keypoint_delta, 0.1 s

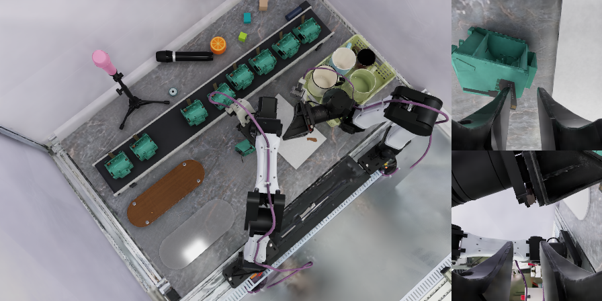R 190 1236 293, -97 2 -26, 2 100 2, 26. L 98 1313 297, -24 95 21, 71 3 70, 23. Camera 1402, 0 98 19, 100 0 0

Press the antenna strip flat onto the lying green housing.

R502500501499495501500504501 L499479499503499505497500498
